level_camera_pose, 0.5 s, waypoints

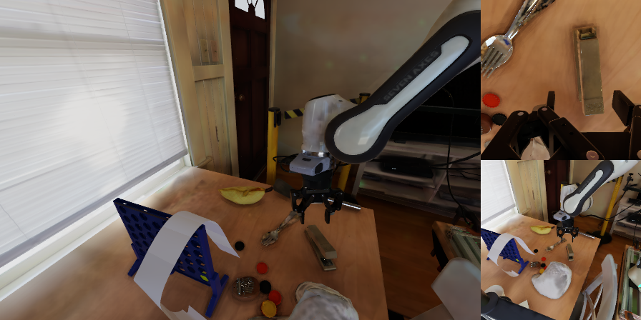R 194 426 403, 1 98 -20, 100 -2 -6, 68. Camera 532, -3 47 88, 100 5 0
R549606351501598480600498494068

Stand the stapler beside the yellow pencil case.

R553603348502599483600500510066
